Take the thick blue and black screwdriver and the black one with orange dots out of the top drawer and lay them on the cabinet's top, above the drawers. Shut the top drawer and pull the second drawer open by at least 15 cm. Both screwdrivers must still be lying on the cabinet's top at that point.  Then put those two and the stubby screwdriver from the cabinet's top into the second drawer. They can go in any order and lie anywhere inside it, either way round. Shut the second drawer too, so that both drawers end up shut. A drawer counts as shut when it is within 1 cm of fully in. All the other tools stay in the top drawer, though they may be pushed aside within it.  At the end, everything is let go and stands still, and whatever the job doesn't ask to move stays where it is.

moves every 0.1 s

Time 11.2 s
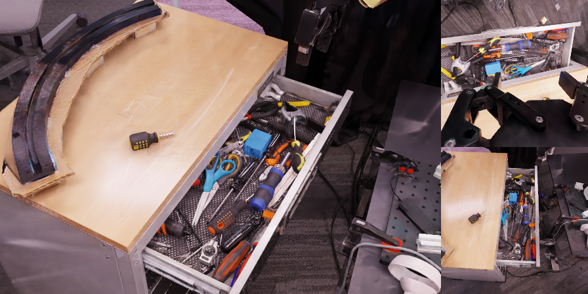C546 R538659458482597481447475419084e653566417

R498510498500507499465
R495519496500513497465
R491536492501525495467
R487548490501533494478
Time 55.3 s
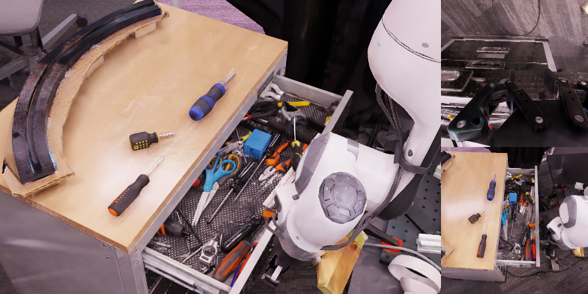C546 R522733396480594527450514415044e588575404

R474503509
R470505510
R466507511
R452507518501499501500
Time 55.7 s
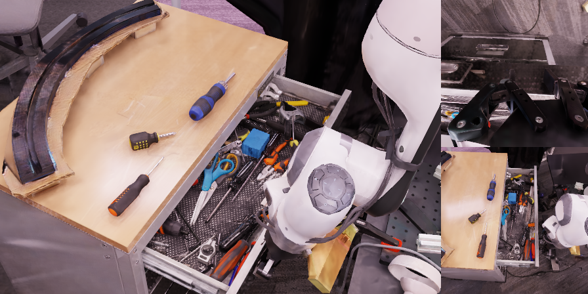C546 R518732398480594527451514414044e586576405

R439507524501499503500
R428508529501500505500
R421508533500500507500
R417508534500499508500
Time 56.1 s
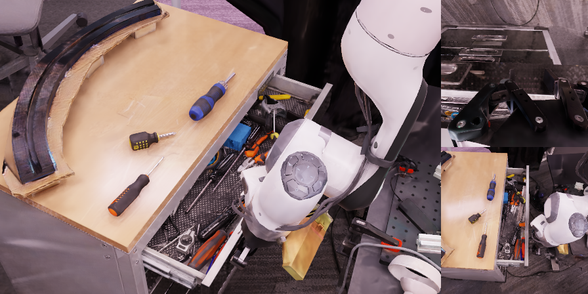C546 R505732405477594526451512414044e581579407

R416508535501498509500
R421508533501498508500
R426508530502498508500
R436508525502498506500
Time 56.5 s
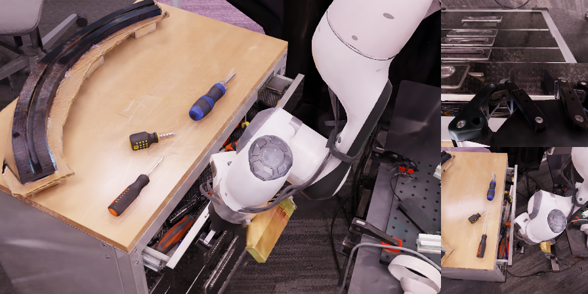C546 R489732414470592526450508414044e574584408

R445508521502498504500
R452508518502498502500
R456508516
R465509511
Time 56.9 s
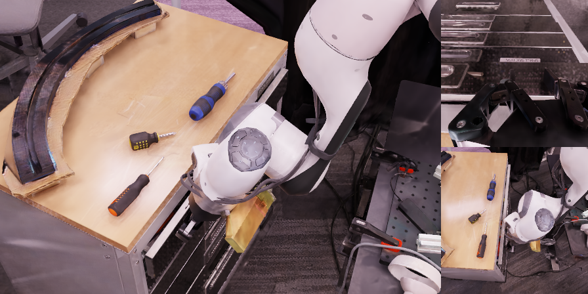C546 R480732419468591526451507413044e571587410

R473509508
R479509505
R484509503
R486509502
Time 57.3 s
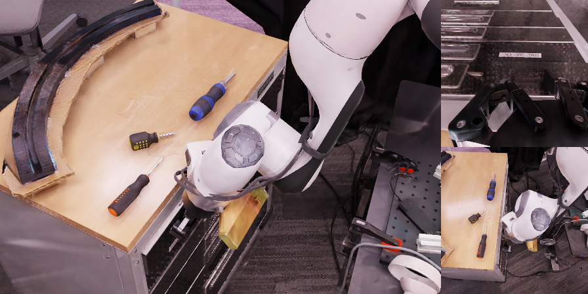C546 R477732420467591526451507413044e569588411

R486509502
R486508502
R487507502
R487505503
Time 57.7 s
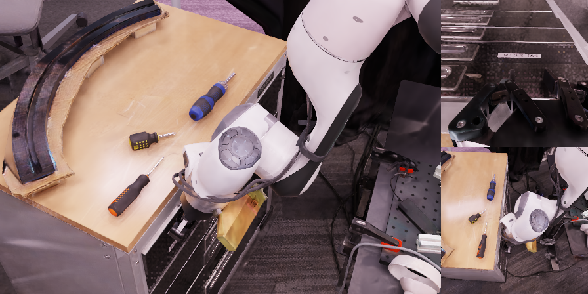C546 R476733420468591526451508413044e568589411

R488504503
R491503502
R495502501
R500500500
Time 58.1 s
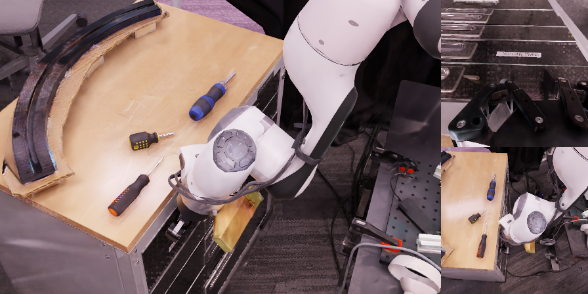C546 R475734420468591526451508413044e567591410

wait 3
R514503498
R528506496
R541520515499500502500
R550533529497499504500
R546531528496499503500
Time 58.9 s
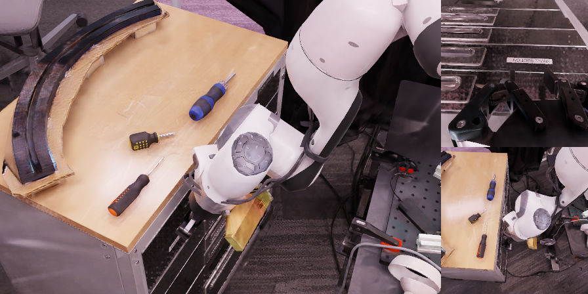C546 R481739426464589527452508413044e567595403

R545537538496499503500
R541541542495499504500
R537540543496499504500e489581444
R532539542497500504500e484561477
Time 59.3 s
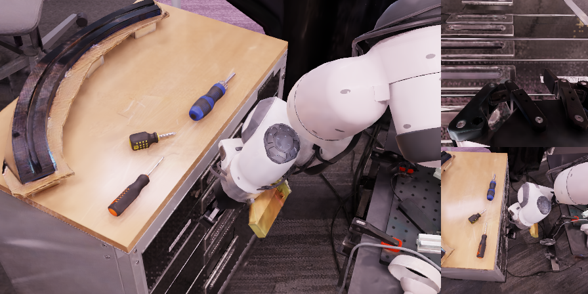C546 R490749439460588525452503412044e563612387

R518528532498499502500
R507513522
R498500511496500501500
R491493504496500501500e491480529
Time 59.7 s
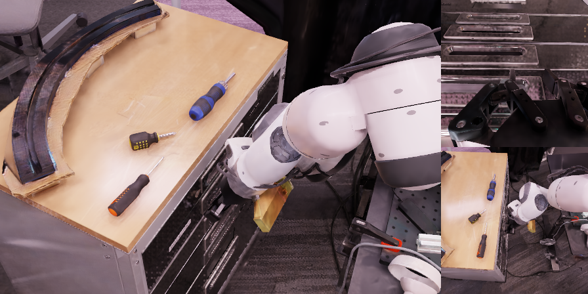C546 R491756448459588526452504412044e559623388

R491494499496500501500e492478529
R491494499496501500500
R500500500500500500500
hold
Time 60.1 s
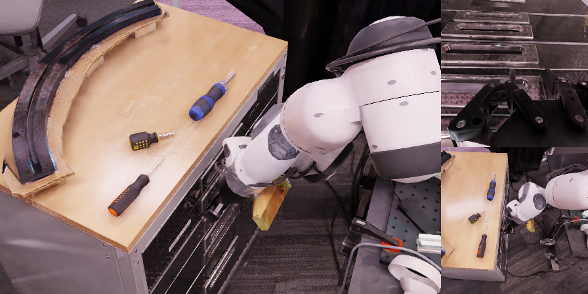C546 R490757448459588525454504411044e557622390

hold
hold
hold
R502499500
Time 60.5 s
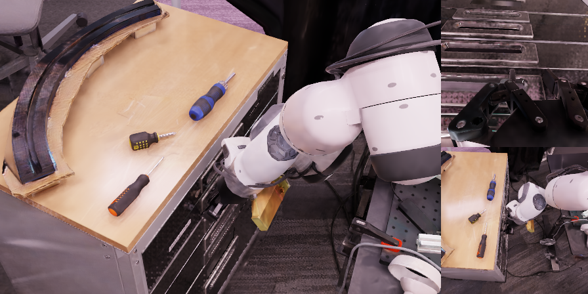C546 R490757448458588525455504411044e557623390

R503500500
R503500500
R510497493498502500500
R518493486496503500500
R514492487496503500500
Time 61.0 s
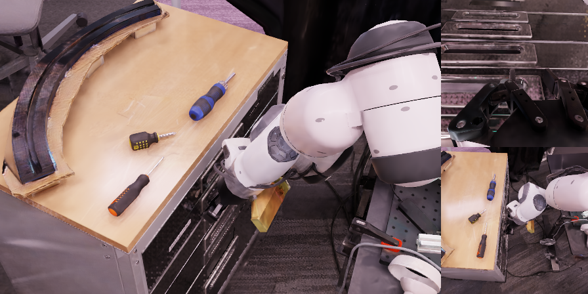C546 R490757447459587525453503412044e558623389

R510490490495502500500e503476510
R504490495496502500500e499475518
R500490499496501500500
R498491501497500499500
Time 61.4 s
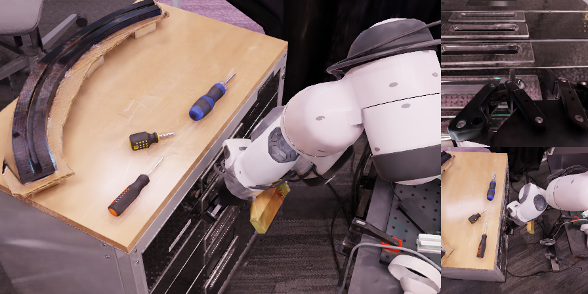C546 R489756447458587524452501412044e558622390

R495492502497500498500
R496492500e496474526
R496492500
R496492500
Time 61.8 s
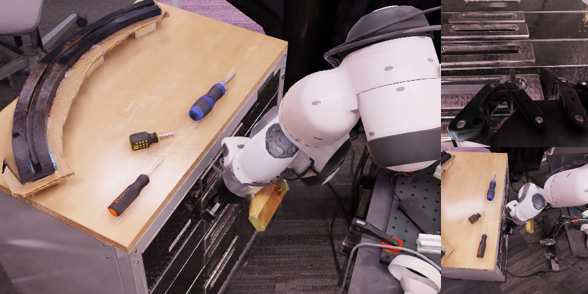C546 R489757447458588523451500413044e557620393

R496492500
R496492500
R496492500
R496492500
R496492500
R496492500
R496492500
R496492500
R496492500
R496492500
R506492495
R516492490
R515491490
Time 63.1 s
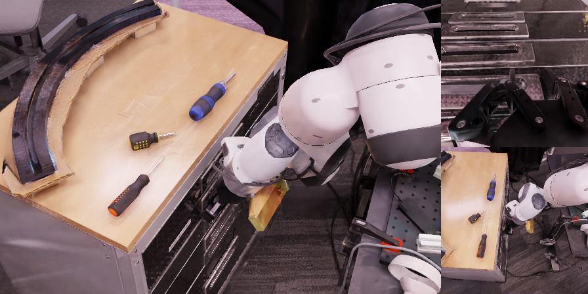C546 R489757447459588523451500413044e557619394

R514492491
R508491495
R502491500e500480516
R498491503e498479521
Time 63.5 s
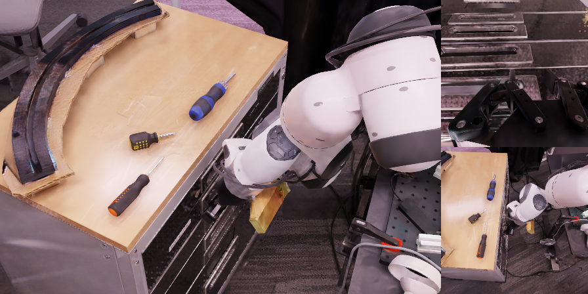C546 R489756446458588524451500413044e557619393

R494492504
R497492501
R497491501
R497492501
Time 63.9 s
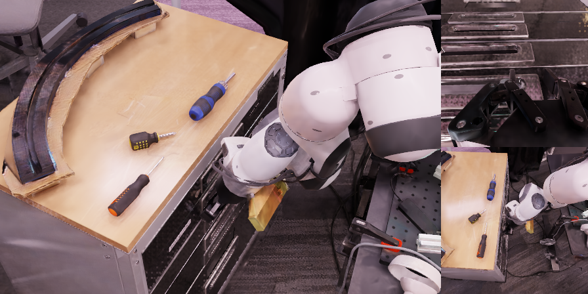C546 R489757447459588523451500413044e556618396

R497492501
R497492501
R497492501
R497492501
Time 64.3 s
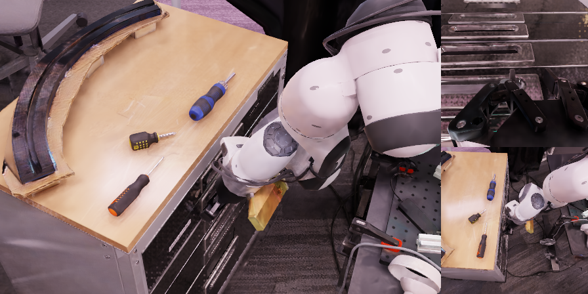C546 R489756447459589522452500412044e556617397

R497492500
R497492500
R497492500
R497492500
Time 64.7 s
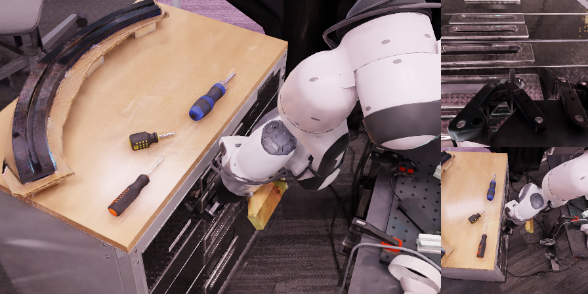C546 R489756447460589522452500412044e556615399

R497492500
R497492500
R499493499
R501494498
R501494498500500502460
R501494498500500502460
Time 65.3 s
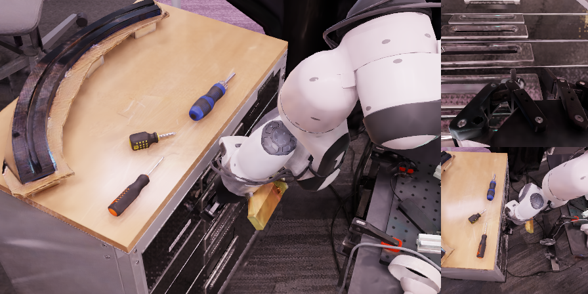C546 R489756446460589522452500412037e556615399

R501494499500500502460
R502495502500501502468
R501495501500500502472
R501495501500500502472
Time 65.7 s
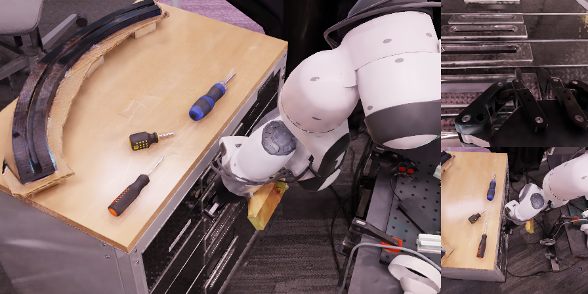C546 R489756446460589522452500412028e556615399

R501495501500500502472
R501495501
R501495501
R501495501
R501495501
R506495498
R512495495
R516495493e507496488
R519495492e508496486
R524495489
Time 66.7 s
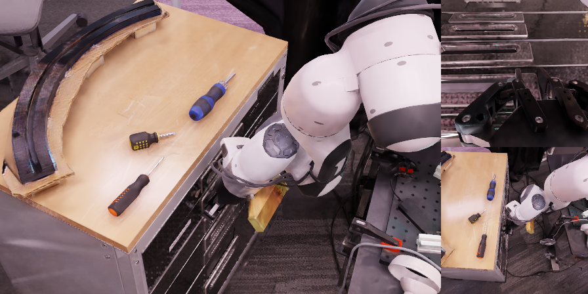C546 R489756446459588524451501413027e557615397

R529496487
R537495483
R544495480
R549495477e517491475
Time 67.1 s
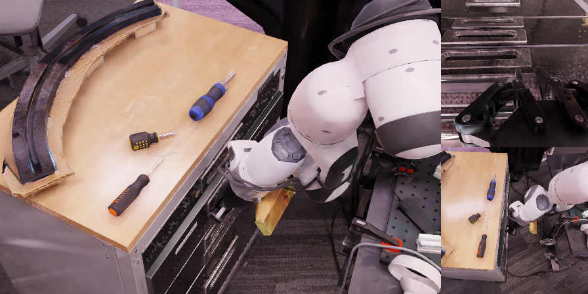C546 R493756444459588524451501413027e558615394

R551495476e518490475
R550495477
R547495478
R542495480
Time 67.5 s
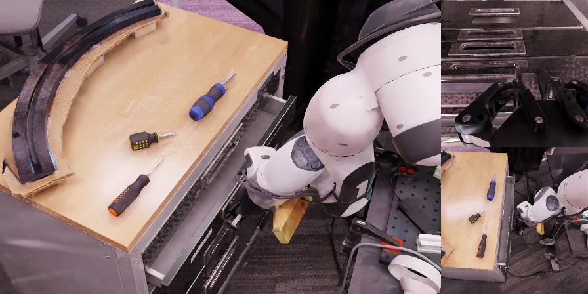C546 R501756439459588525451501413027e561613390

R537495483
R530495486
R524495489
R520495491e505493497
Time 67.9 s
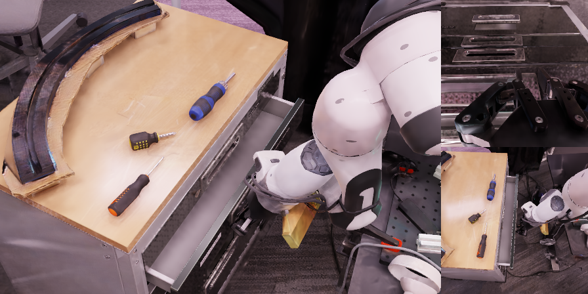C546 R506756437460588524451501413027e562610391

R517495493e506496494
R516495493
R516495493
R515495494e506497492
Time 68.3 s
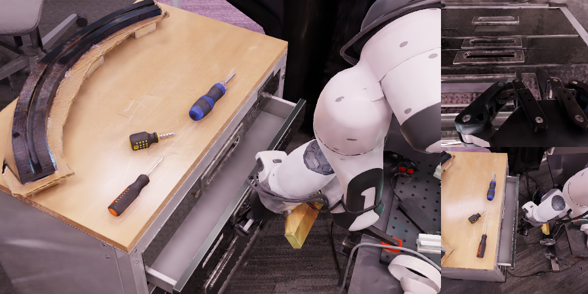C546 R507756436459588523451501413027e562610391

R512495495e506498492
R507495497
R502495500
R497495502e502500496
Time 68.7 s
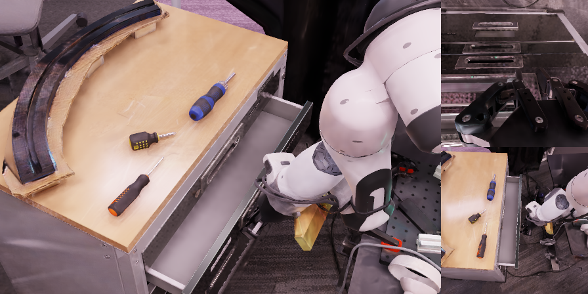C546 R511756434460589522452500412027e563609390

R494496504e502501496
R494496504e502501496
R494496504
R493496504
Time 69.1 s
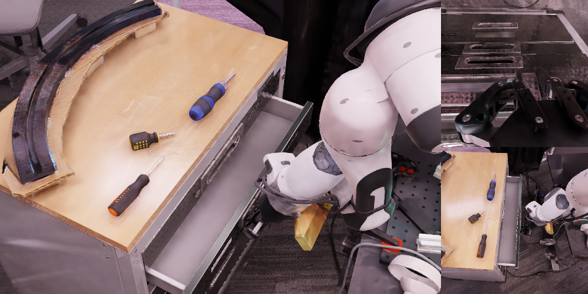C546 R511756434460589522452500412027e563609390

R493496504
R493496504e502502496
R493496504e502502496
R498498501
R503499498
R503499498500501502517
R503499498500500502517
R504499499500500501518
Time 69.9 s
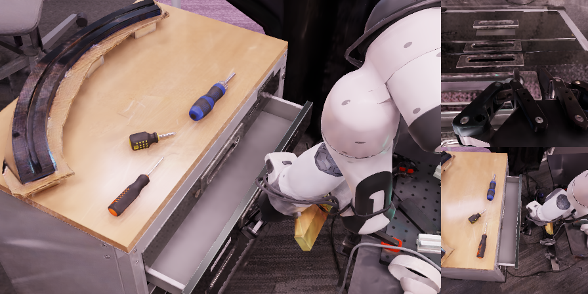C546 R511754435459588523450500413037e563608390

R505502497499498500511
R513502491
R520500487500497498500
R520486486499497497500
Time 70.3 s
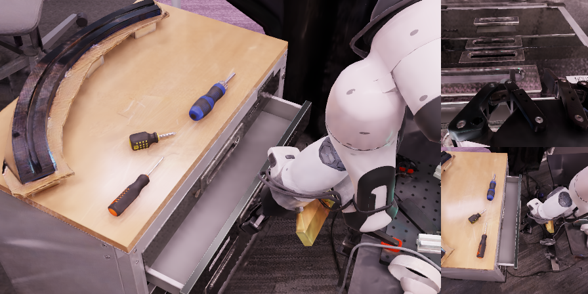C546 R512750435458587524450499413044e565604391

R521474485498497495500
R517461488497498493500
R514453491497498491500
R502462499497498487500
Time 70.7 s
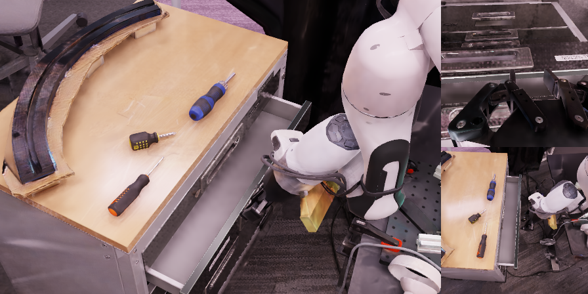C546 R511737435457587522450497413044e572592397

R490472505497498486500
R475488512497497486500
R464500519497497486500
R462520519498497486500
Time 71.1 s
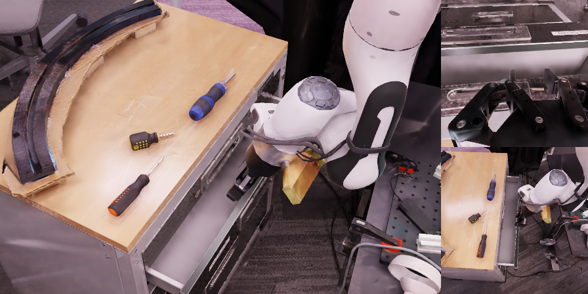C546 R503728440463591517450495413044e578580412

R464536516499497487500
R480555504499497487500
R495571492499497487500
R508575483499497487500
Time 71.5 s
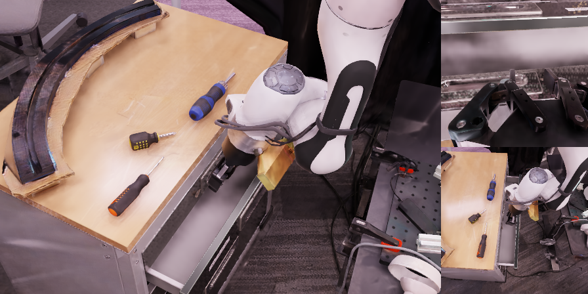C546 R495733446467593514450496413044e573583422

R516573479499497488500
R520558477500497490500
R523544477500498493500
R526534476500499494500
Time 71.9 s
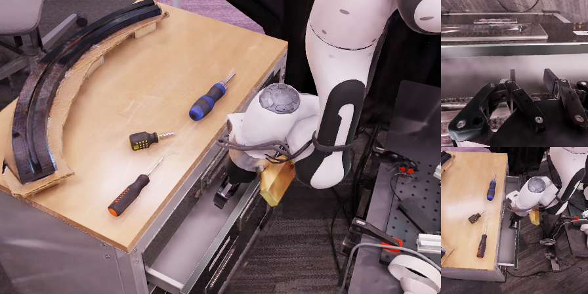C546 R498742443471595513452498412044e567589421

R530528475500500495500
R540526473498501491500
R547525471496501487500
R553522470494501483500
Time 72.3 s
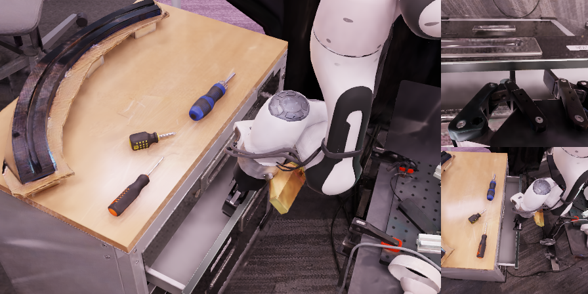C546 R503744439473595512452497412044e568588420

R561521466493501480500
R563521466494500480500
R561520467495499481500
R557519469496498483500
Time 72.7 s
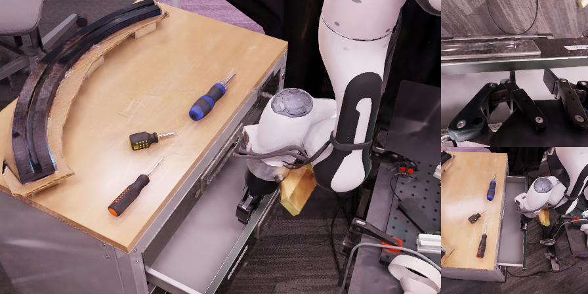C546 R512745434481598506451496413044e571585425

R554519471497498484500
R545518475498498487500
R537518479499498488500
R531517482500498489500
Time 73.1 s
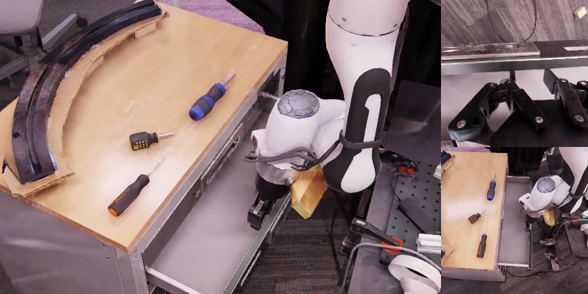C546 R518745431485599504451496413044e572583427

R527517484500498490500
R525517485500498490500
R525517485500498490500
R523516487500499491500
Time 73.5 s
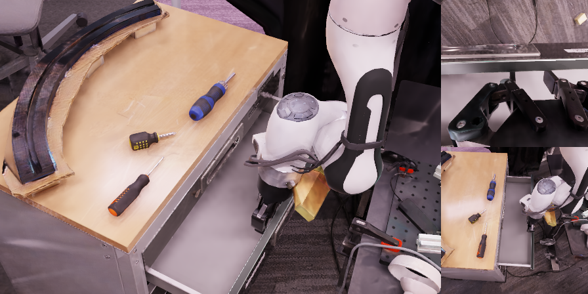C546 R521746429489599503452498412044e572583426

R517514490500500494500
R510511495500501496500
R505509499
R501507500
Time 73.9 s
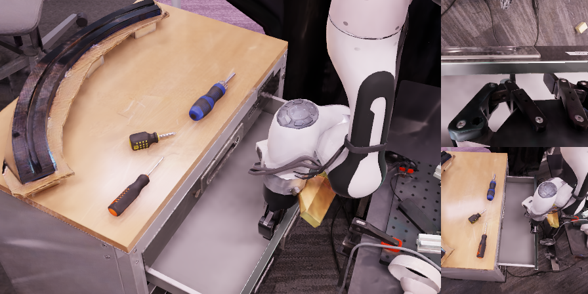C546 R525748427494600503452500412044e572584426

R499505501
R497504501
R496502501
R496501501
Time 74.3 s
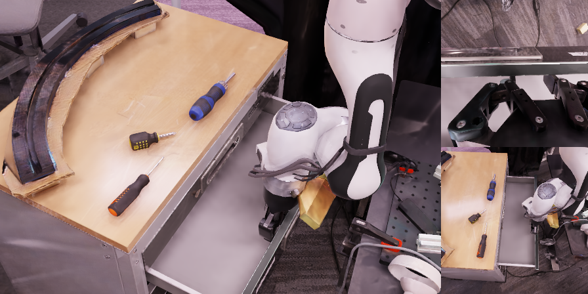C546 R525749427495600503452500412044e571585426

R496499501
R496498501
R496497501
R497497501
R497498501
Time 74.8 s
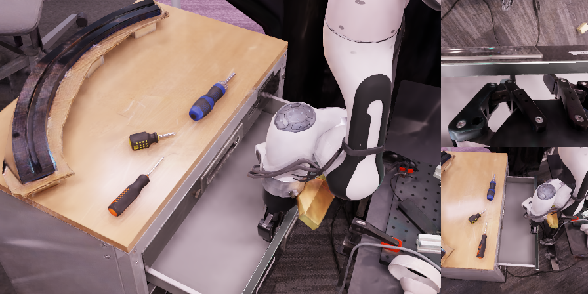C546 R525750427495600503452500412044e571585426

R498498501
R499498500
hold
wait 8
R492488502500502501500
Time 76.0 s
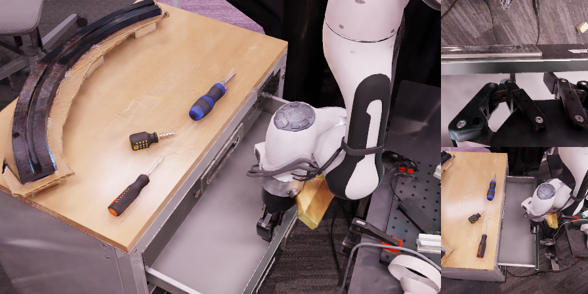C546 R524749427494600503452500412044e571584427

R483477505500504500500
R468458509499508500500
R455443513499511500500
R450431512499516500500
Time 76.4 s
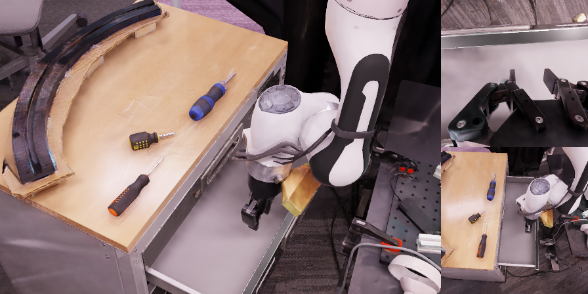C546 R515739430494600503446499416044e577579430

R451426508499518499500
R460426497498526498500
R468429487497534498500
R474432479497540498500
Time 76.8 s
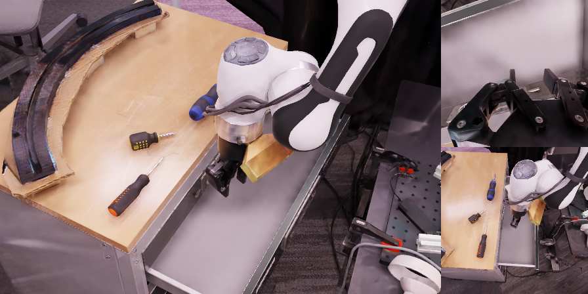C546 R502716432495600505426499433044e589571429

R477435475496542498500
R474441473496543498500
R470446474496544498500
R459457475496545498500
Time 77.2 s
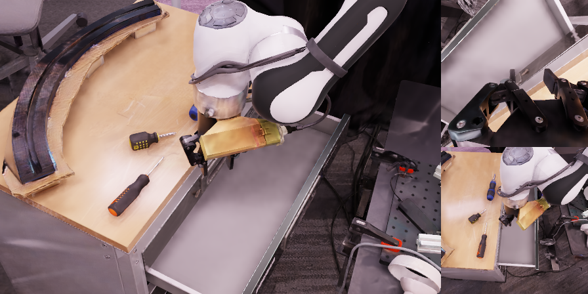C546 R494696426496600505405498470044e596568426

R449466475496545498500
R434482475495545498500
R421496474495544497500
R415510474495542497500
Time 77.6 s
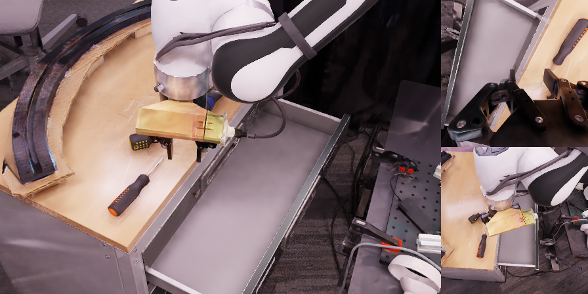C546 R478684421497600504401496514044e590571424

R413519475495539496500
R425523478495531496500
R437523480496525497500
R457519485497516497500
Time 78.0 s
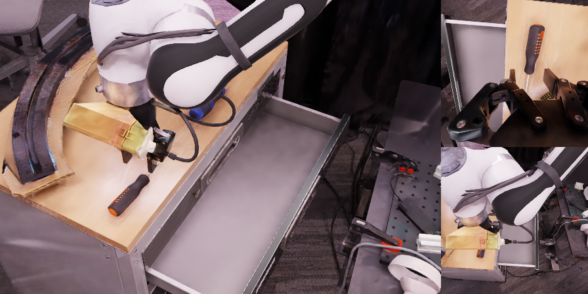C546 R459686418499600502410498543044e575581423

R473515487497509498500
R484512489497505498500
R490510490497503498500
R493510491498502498500
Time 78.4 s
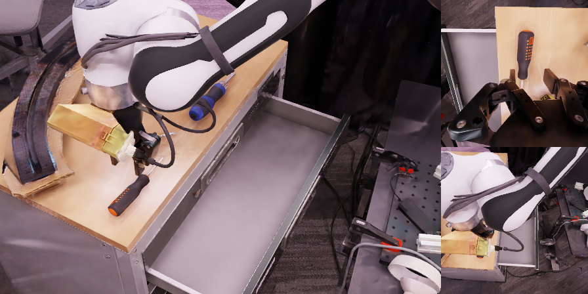C546 R455687418499600502412499547044e571585423

R494511490498502499500
R495511492
R496509494
R497505498
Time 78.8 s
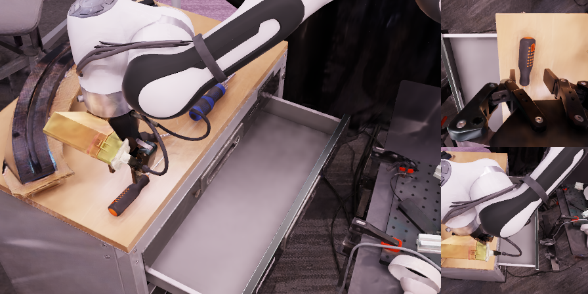C546 R454690415501600500413501548044e569587421

R498501500
R499498501
R500497501
R501498501
